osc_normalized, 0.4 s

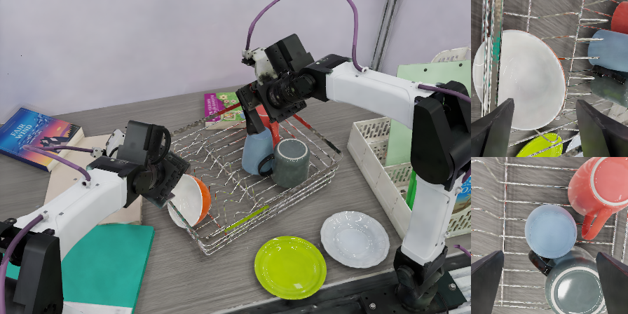R 407 -110 186, 62 29 -73, 43 -90 0, 83. L 303 111 155, 66 -26 -70, 41 -66 63, 54. Camera -348 148 890, 67 -17 -72, -24 -97 0

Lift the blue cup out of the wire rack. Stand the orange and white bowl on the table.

[0.000, 0.000, 0.000, 0.000, 0.000, 0.000, -0.77, 0.031, 0.012, -0.014, 0.016, 0.002, -0.002, -0.18]
